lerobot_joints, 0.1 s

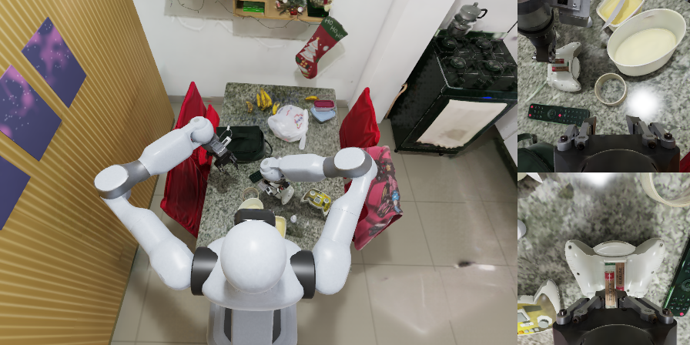R joints 47 70 -101 99 9 -32 -63, 493 -143 71, 25 -26 -93, 72 69 1, 14. L joints -39 -43 71 -90 -23 -8 74, 483 106 210, -8 -36 -93, -68 70 -21, 44. Camera -154 -4 1306, 50 -1 -86, 2 -100 2
{"right_j1.pos": 46.6, "right_j2.pos": 70.2, "right_j3.pos": -101.1, "right_j4.pos": 99.0, "right_j5.pos": 8.9, "right_j6.pos": -32.3, "right_j7.pos": -62.6, "right_grip.pos": 15, "left_j1.pos": -39.3, "left_j2.pos": -43.2, "left_j3.pos": 70.5, "left_j4.pos": -89.6, "left_j5.pos": -23.4, "left_j6.pos": -7.6, "left_j7.pos": 74.2, "left_grip.pos": 49}

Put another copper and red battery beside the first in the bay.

{"right_j1.pos": 45.7, "right_j2.pos": 70.5, "right_j3.pos": -101.3, "right_j4.pos": 98.5, "right_j5.pos": 8.7, "right_j6.pos": -32.5, "right_j7.pos": -62.2, "right_grip.pos": 11, "left_j1.pos": -39.3, "left_j2.pos": -43.2, "left_j3.pos": 70.5, "left_j4.pos": -89.6, "left_j5.pos": -23.4, "left_j6.pos": -7.6, "left_j7.pos": 74.2, "left_grip.pos": 50}
